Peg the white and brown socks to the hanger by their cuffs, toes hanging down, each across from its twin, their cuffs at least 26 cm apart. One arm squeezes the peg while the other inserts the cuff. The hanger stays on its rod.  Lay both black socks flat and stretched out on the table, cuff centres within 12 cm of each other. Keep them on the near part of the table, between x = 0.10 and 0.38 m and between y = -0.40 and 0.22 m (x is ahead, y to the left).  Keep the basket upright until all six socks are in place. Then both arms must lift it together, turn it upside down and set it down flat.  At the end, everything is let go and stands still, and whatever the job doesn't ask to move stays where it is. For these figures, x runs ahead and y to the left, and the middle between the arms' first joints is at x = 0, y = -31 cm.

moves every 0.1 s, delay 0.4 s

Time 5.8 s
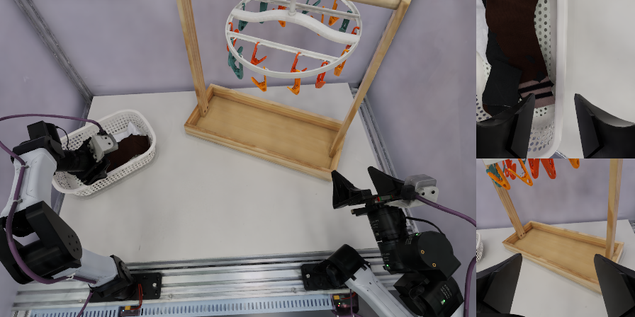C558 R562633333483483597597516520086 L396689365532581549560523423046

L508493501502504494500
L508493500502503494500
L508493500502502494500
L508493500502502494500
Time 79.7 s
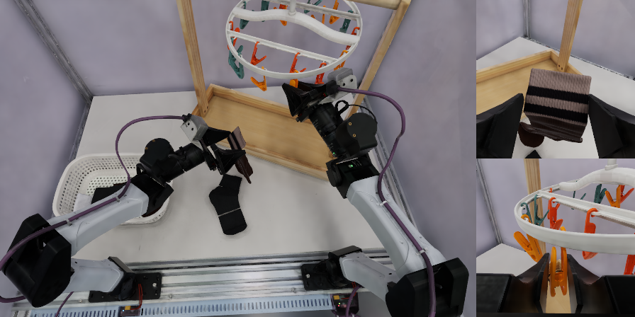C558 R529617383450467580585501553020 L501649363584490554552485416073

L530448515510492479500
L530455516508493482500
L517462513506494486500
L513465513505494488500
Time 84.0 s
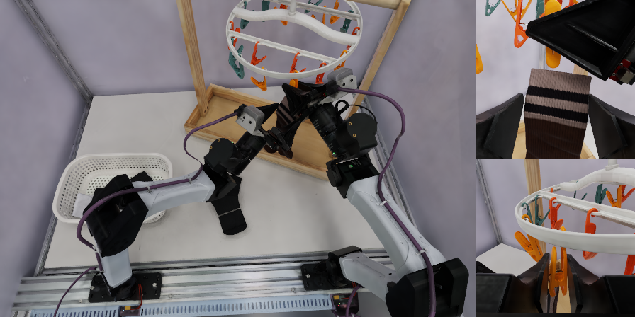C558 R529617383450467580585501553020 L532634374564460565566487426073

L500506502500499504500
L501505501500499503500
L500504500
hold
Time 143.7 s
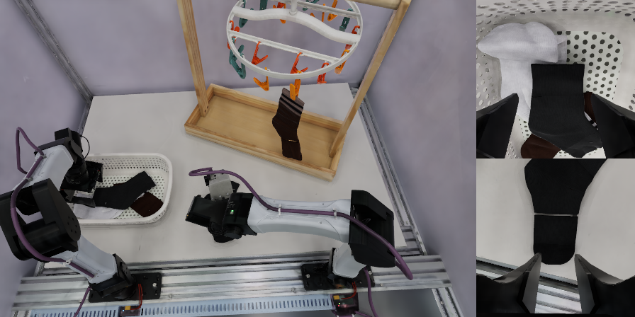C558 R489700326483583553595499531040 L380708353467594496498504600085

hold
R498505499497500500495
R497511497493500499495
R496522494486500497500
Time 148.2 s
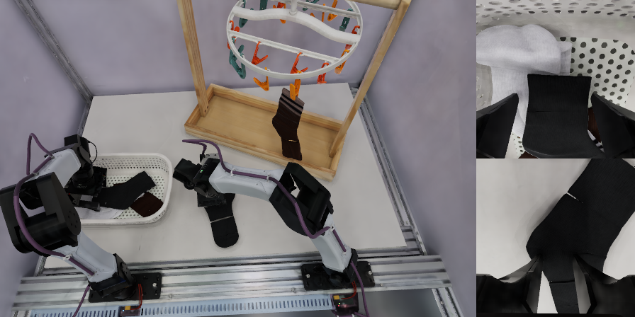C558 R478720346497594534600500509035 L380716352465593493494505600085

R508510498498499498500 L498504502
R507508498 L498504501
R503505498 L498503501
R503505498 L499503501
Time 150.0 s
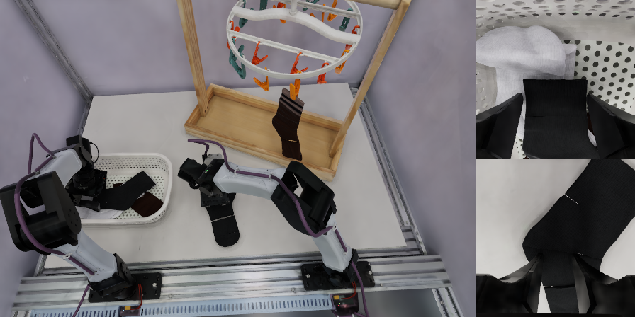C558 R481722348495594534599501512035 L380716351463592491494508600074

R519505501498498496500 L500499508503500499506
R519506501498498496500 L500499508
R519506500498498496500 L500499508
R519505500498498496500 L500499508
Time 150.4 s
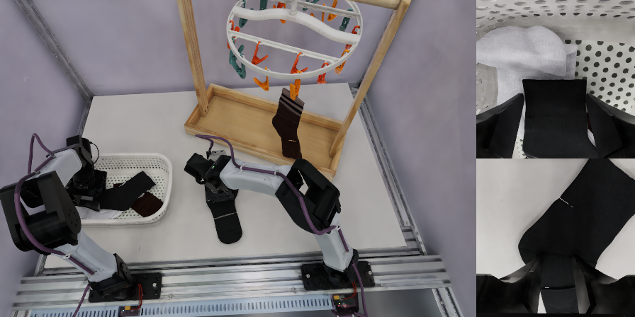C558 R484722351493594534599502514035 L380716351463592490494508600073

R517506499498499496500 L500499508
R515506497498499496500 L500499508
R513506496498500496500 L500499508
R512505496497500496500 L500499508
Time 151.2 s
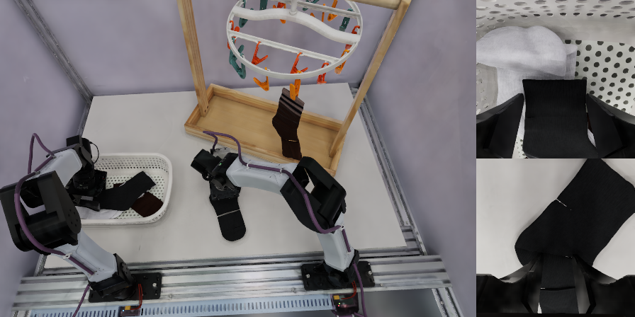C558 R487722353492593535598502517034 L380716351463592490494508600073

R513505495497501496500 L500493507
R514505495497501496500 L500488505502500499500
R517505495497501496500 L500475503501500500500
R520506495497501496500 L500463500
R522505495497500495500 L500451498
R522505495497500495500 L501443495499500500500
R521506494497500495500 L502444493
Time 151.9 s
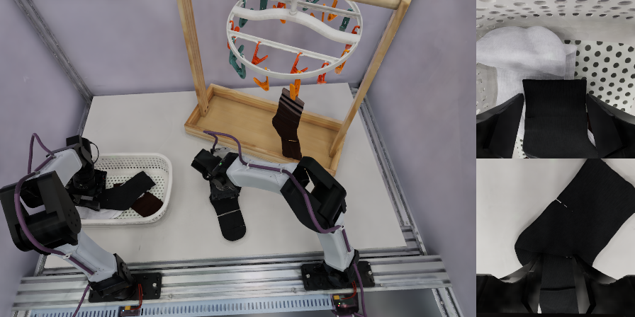C558 R487722353492593535598502518034 L380716352463592491494507600073

R517503494497500495500 L503443491499501500500
R514500494497500495500 L505445488499502500500
R512498494496500495500 L505446488
R509492494496500495500 L508443487500506502500
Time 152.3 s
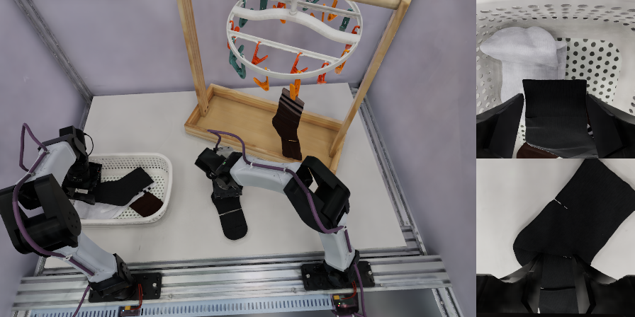C558 R489722354491593535598503517034 L379706354462592492494506600073

R507486495497501496500 L510443485500509504500
R505485496497501496500 L511451484500510504500
R497478500 L512450483501515506500
R492472503 L513449482501518508500
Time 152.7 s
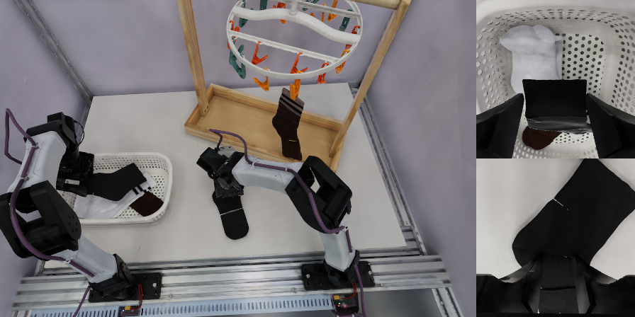C558 R490722355491593535598503518034 L378695354462592493494506600073

R492475503 L511459484501516507500
R495471499 L511454485502518508500
R499466496 L511453484503520509500
R500449493501500501500 L514447484503524511500
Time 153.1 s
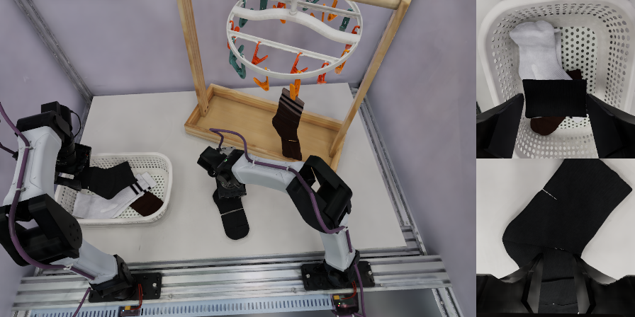C558 R493720353496595532598498517034 L381681354458591498503503600073

R501433492503499503500 L516442484505526512500
R496429495508497506500 L516444482505527512500
R491429499513494510500 L517449480504526512500
R484438505518491512500 L520457478503527511500
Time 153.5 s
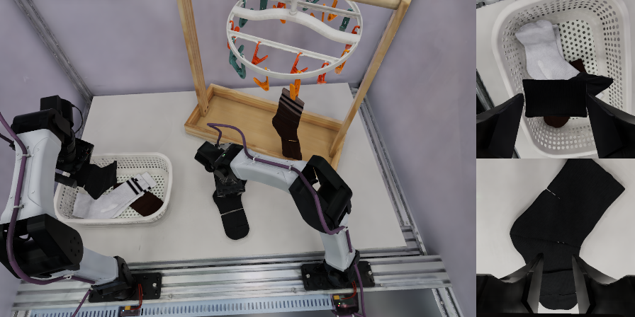C558 R493715353497595531598497517034 L386671352453588508519501598073

R478446510521489513500 L522461478503527510500
R473449514523488514500 L524467477503527508500
R472449516525488514500 L526470477503527508500
R474446516526489515500 L529476476503527506500
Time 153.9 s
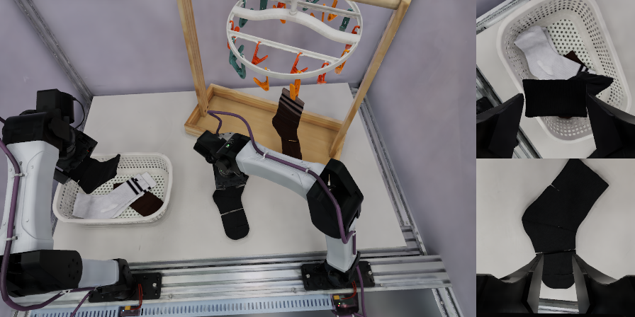C558 R493702353494594534598500518034 L391658351448582524540498592073

R474442516528489515500 L532481476502528505500
R477437516529490516500 L534487475502527504500
R478434516530491516500 L536493474501528503500
R481431515530492516500 L537498473500528502500
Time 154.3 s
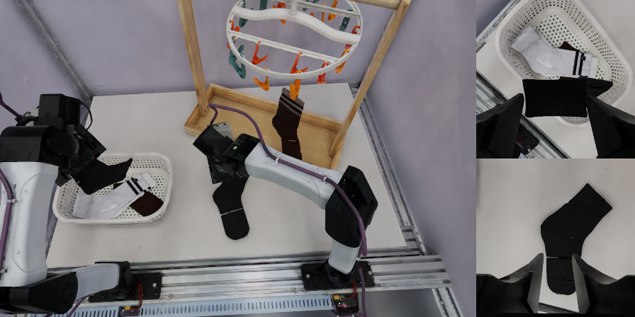C558 R487690357479585549595507530034 L402649347452577542565499576073

R484428514531493516500 L536501473500527502500
R488426513531495516500 L536501473500526502500
R492424511532496516500 L537501474500526502500
R497422509532498515500 L535501474500525502500
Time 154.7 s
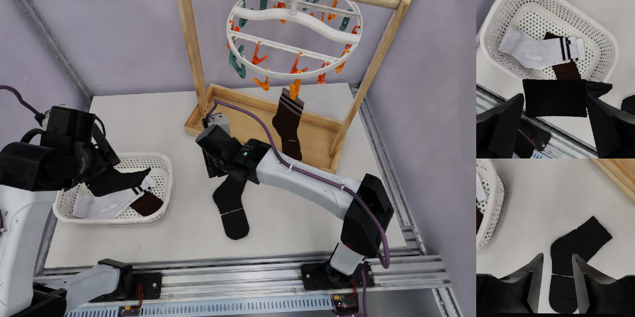C558 R483680361467572561591509539034 L413645343462574555581498558073

R502421508533499515500 L533501475501524502500
R501435505525499513500 L520502482501515501500
R506436503525501513500 L519501483501514500500
R510435502526502513500 L520499483502515500500
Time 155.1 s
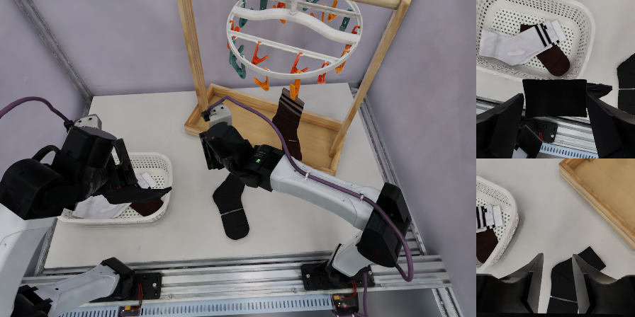C558 R481667366457552574588508547034 L427645336480573565595499531073

R510446500521502511500 L517498485502513500500
R516441499523504512500 L519501484501515500500
R521436499525505512500 L519504486501514500500
R520446499521505511500 L516504488502512499500
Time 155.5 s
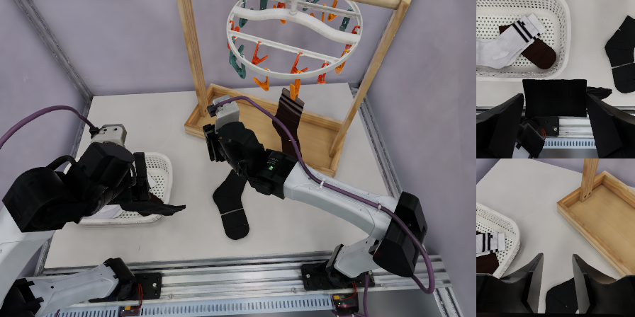C558 R482653369452531582587504549034 L438646331494573568600500509073

R527445498522507511500 L517508489502512498500
R531444497523508511500 L516512491503510497500
R530452496520508510500 L514511493503509497500
R537453496520510510500 L513517495503507497500
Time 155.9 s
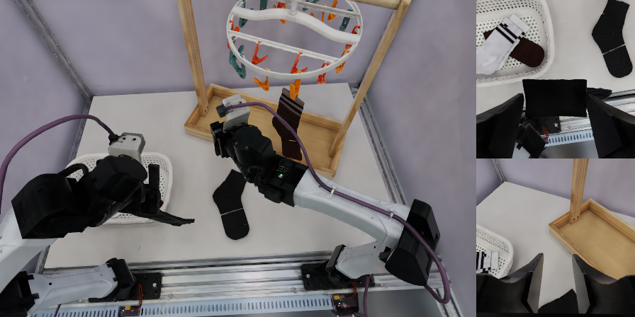C558 R487643370454512588589499546034 L447647326506573568599502489073

R538453495520510510500 L511520498503505496500
R539459494519510509500 L509522498503504496500
R536462493517509508500 L508518498503504495500
R530465492515508508500 L508512500503503495500
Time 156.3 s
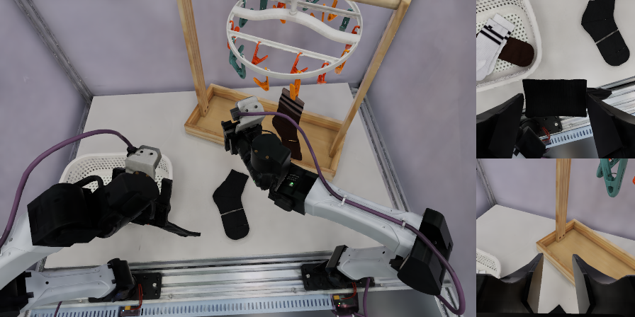C558 R494636371459498591591496541034 L452652323512574567598503479073

R525470492513506507500 L507509501503502495500
R521474493511505507500 L506507501503502495500
R518476493509504506500 L505505501502502496500
R516477493508503506500 L504503500502501496500
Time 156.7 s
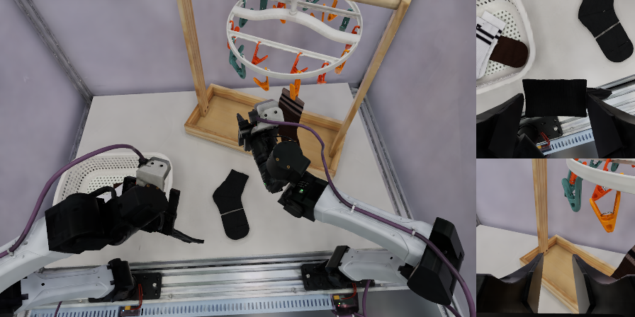C558 R505629371470482594595494529034 L454662321514574566597504474073

R514478493508502506500 L504502500502501496500
R514480493508502506500 L504503500502502496500
R513481493507502506500 L503503500502501496500
R511482493507501505500 L502501500502501496500
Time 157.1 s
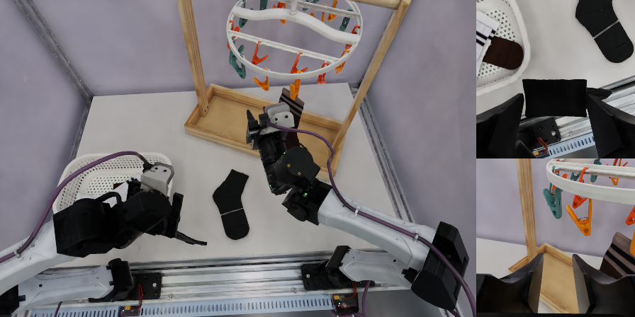C558 R511627371477476594597494523034 L455666322516573566596503474073

R508482493506500505500 L502498500502501497500
R506483494505499505500 L501496500502501497500
R504484494504499505500 L501495500502501497500
R503485495504499505500 L501495500502501497500
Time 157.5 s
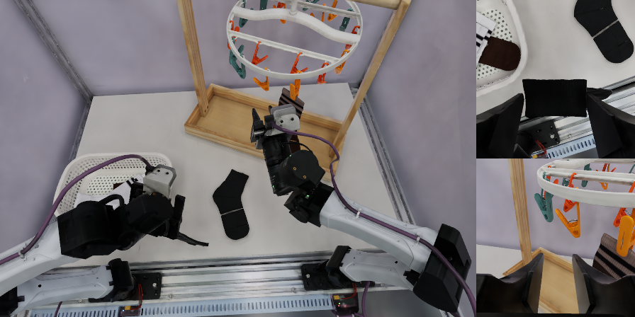C558 R514625371480473594598495519034 L456668321517573566596503473073

R503485494504498505500 L500495500502501497500
R502486495504498504500 L500496500
R501489496503498503500 L500498501
R498493498
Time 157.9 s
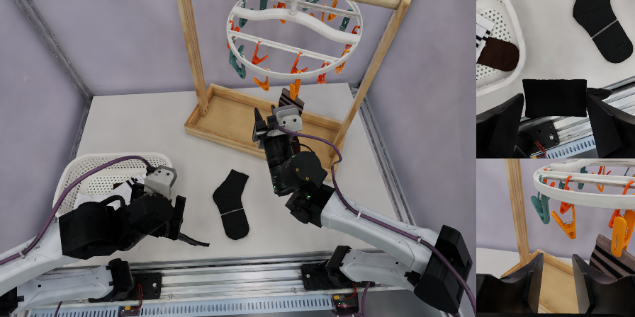C558 R515625371481471594598495518034 L456669321517573566596502472073

R496498500
R496499500
R496500500
R497500500
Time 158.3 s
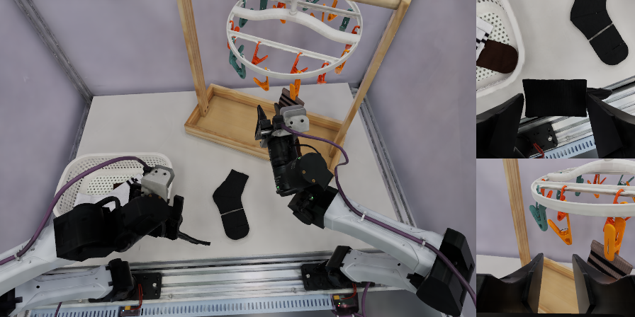C558 R517621370483468593598498518034 L456668321520571567596500472073

R498500501
hold
hold
hold
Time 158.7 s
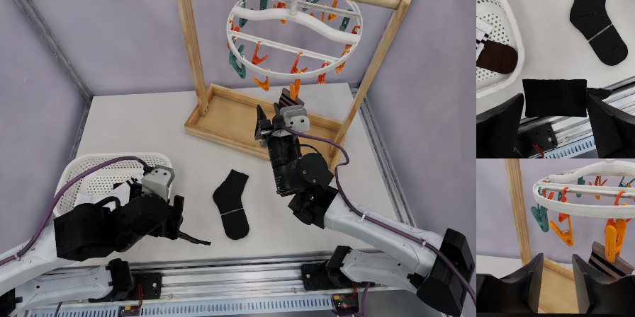C558 R516621369482467593598498519034 L457668321520571567596500472073

hold
hold
hold
hold
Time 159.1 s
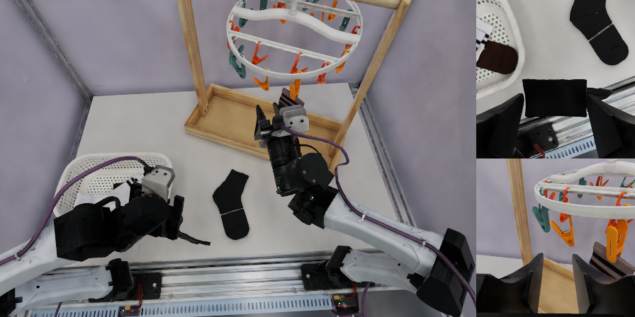C558 R516621369481467592598498519034 L457668321520571568596500472073

L500508500
L500516500
L502527505498500501500
L505530510497500500500
L511527522495500500500
L518523530492501499500
L520513524493503498500
L522518523490506500500
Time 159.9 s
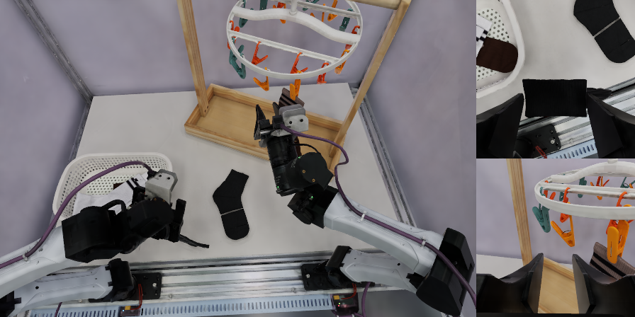C558 R516621370481467593598498519034 L456673321518572567596502472073

L522519523489507501500
L518513519492505499500
L520513524492505498500
L524511526493505497500
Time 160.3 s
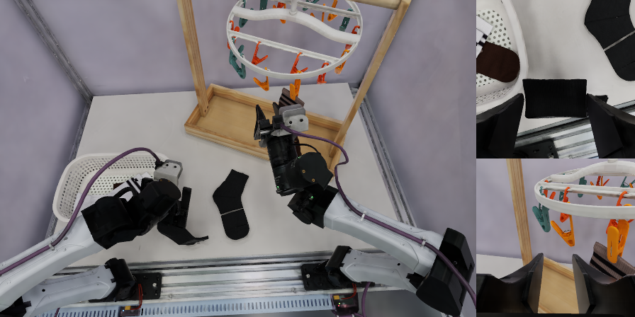C558 R516621370481467593598498519034 L457681331512576564597504477073

L521503523495504495500
L522508527495503496500
L523512527494504496500
L520505523496503495500
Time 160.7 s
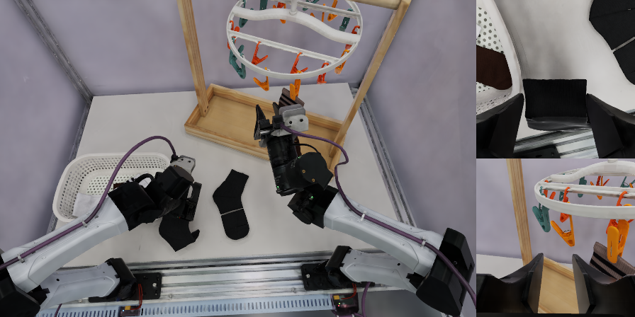C558 R516621370481467593598498519034 L459690337508583555597507475073

L521511526495503495500
L521513526495503495500
L520508523496503495500
L520514526495502496500
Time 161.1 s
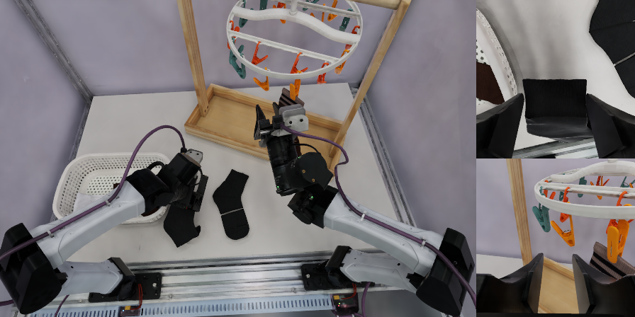C558 R516621370481467593598498519034 L462697345506587548596507474073

L521515526495502496500
L519510524496502496500
L519515525495502496500
L518514523495502496500
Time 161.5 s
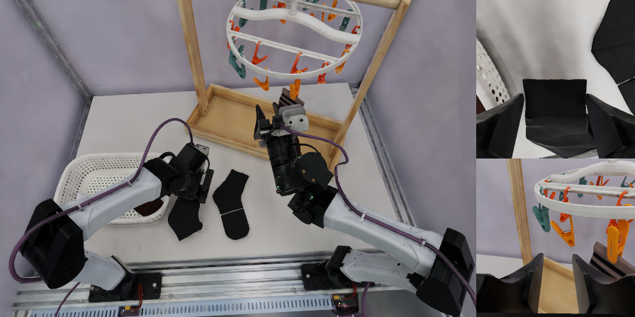C558 R516621370481467593598498519034 L464703351505590544596507474073

L517510522496502496500
L516511521496502496500
L514508518496502497500
L515506518496501496500
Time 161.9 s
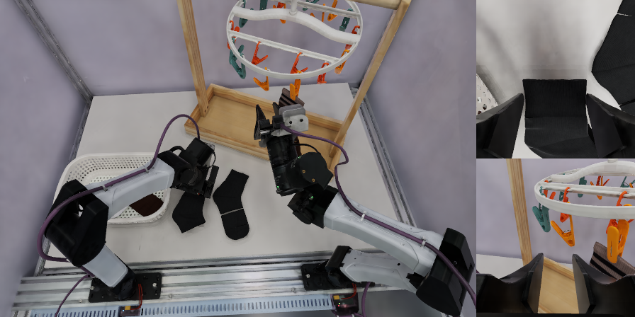C558 R516621370481467593598498519034 L466710357503592538596507473073

L513504515497501496500
L511503511497501496500
L510501510497501496500
L511500511497501496500
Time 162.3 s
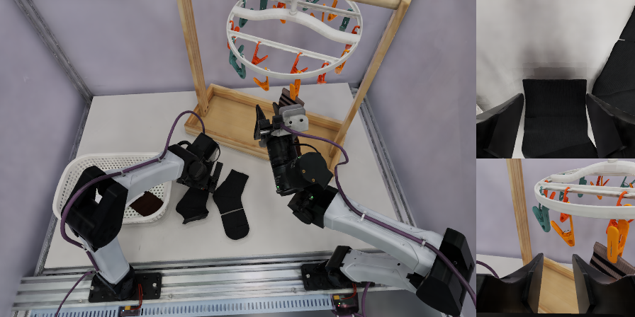C558 R516621370481467593598498519034 L469716363503594534596507473073

L511500510497501497500
L510501508496501497500
L509501507496501497500
L507501504496501497500
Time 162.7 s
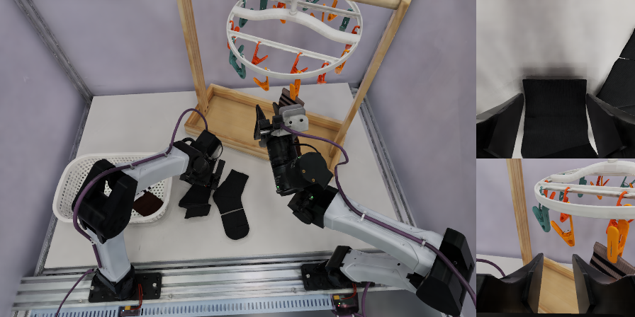C558 R516621370481467593598498519034 L470719367503595532596507472073

L504501501496501498500
L503501499496500498500
L503500498496500498500
L503501498496500498500
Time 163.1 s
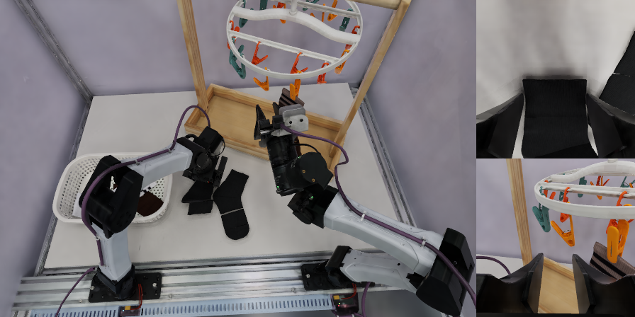C558 R516621370481467593598498519034 L472720370503595532596506472073

L503501498496500498500
L503500498497500498500
L502500498
L502500497
L502500497
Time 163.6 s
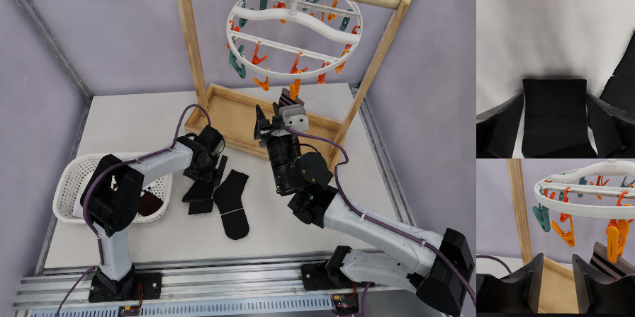C558 R516621370481467593598498519034 L472720371504595531596505472073

L502500497
L502500497
L501500498
L501500498
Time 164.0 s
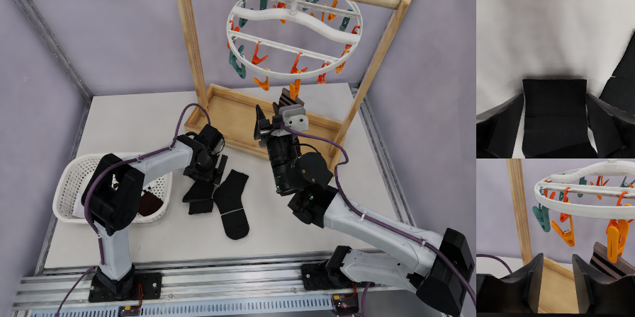C558 R516621370481467593598498519034 L472720371504595530596504472073

hold
L500501499499500500514
L500500499499500500514
L499500500500500501512
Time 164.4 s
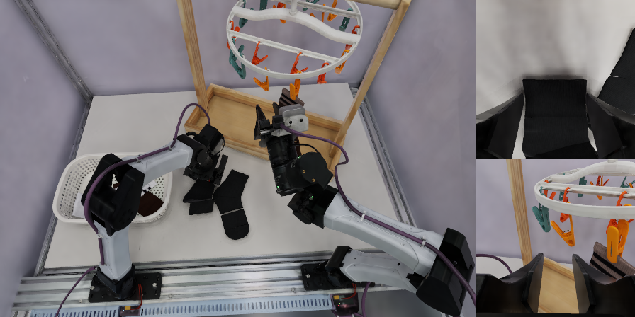C558 R516621370481467593598498519034 L473720371505595529596503472073

L499499502
L498499502
L498499503
L498499503
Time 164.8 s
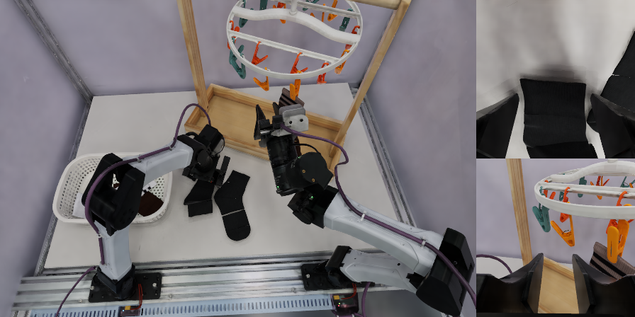C558 R516621370481467593598498519034 L473720370506596527596502471085

L499499502
L499499502
L499499502
L499499503
L500491502
L500484502
L499470497504500498500
L497458492508500497500
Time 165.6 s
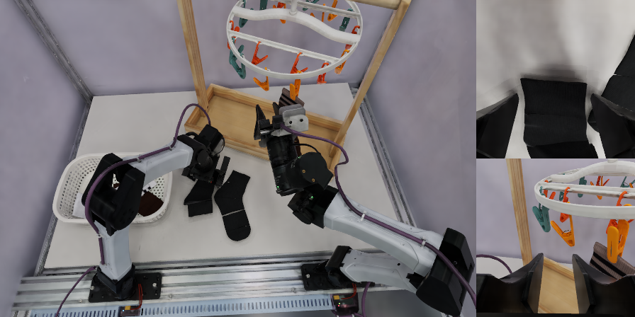C558 R516621370481467593598498519034 L473720370506596527596502471085

L493447483515500494500
L491439475522500491500
L494456479518500492500
L500474491513500494500
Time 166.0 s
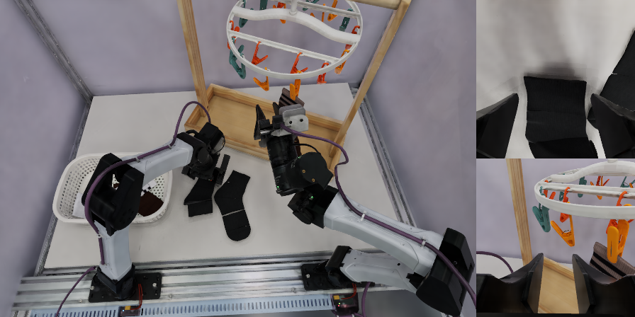C558 R516621370481467593598498519034 L473718370505596528596503472085

L504492504507499496500
L502505503
L501506500
L502505500
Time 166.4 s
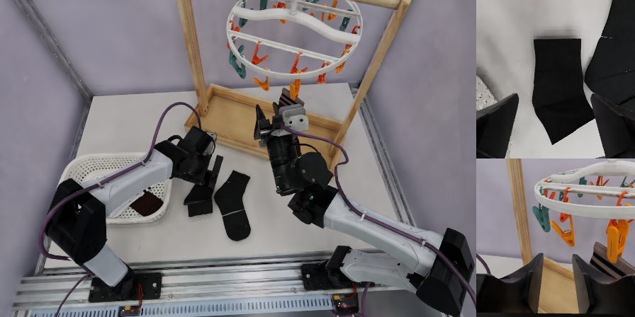C558 R516621370481467593598498519034 L470701363511590543596503471085

L501504500
L502501501
L502500501
hold
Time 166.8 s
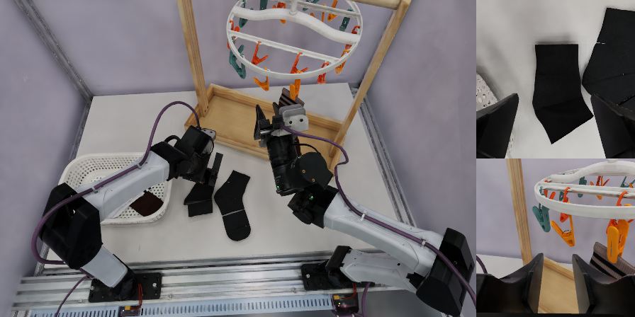C558 R516621370481467593598498519034 L470700364511588546596502472085

hold
hold
hold
hold
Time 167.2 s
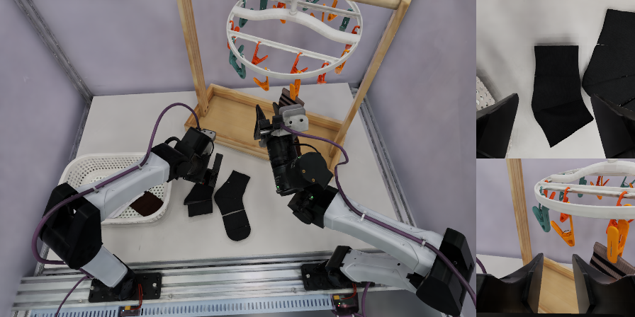C558 R516621370481467593598498519034 L470701364512588547596502472085

L499501496496498501460
L499501492493496501460
L499502486487492502460
L499501482482489501485
L500498480479487501490
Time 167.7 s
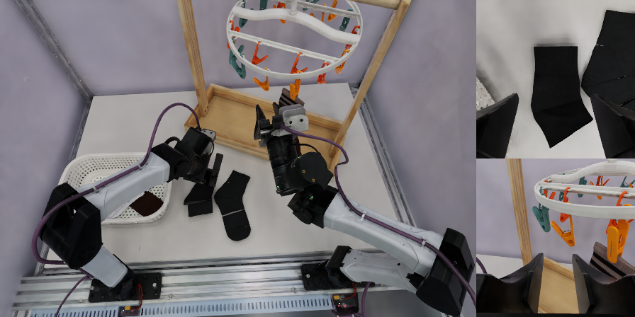C558 R516621370481467593598498519034 L470701364512587547596502472080

L499499475477486500500
L497500472475485501500
L497500470473484501500
L497499470473484501500
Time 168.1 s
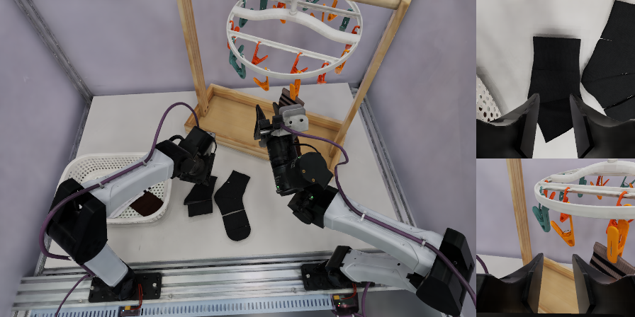C558 R516621370481467593598498519034 L470703362507592539598501479035

L496499470473483500500
L494498469473483501500
L495497469472483500500
L496495469472483500500
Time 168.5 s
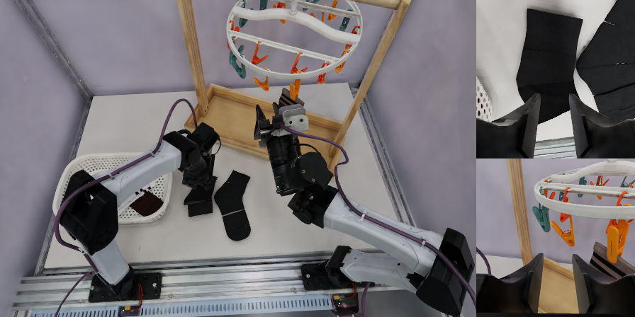C558 R516621370481467593598498519034 L471704356502598521600500491034

L497495469472483500500
L497495469473484500500
L499495471474484500500
L499499476478487500500
